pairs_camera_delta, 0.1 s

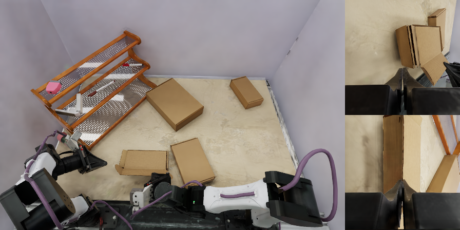R -76 236 752, -71 -16 69, 1 -98 -22, 1. L -286 196 802, 69 -15 71, 59 -46 -67, 0. Camera 856, 0 -56 -83

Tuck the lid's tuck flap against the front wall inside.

R: position x=-5 y=-16 z=-19 rotation rx=-4.7 ry=-1.8 rz=-1.2 grip=-1 | L: position x=+28 y=-1 z=+14 rotation rx=-0.8 ry=+6.3 rz=-2.3
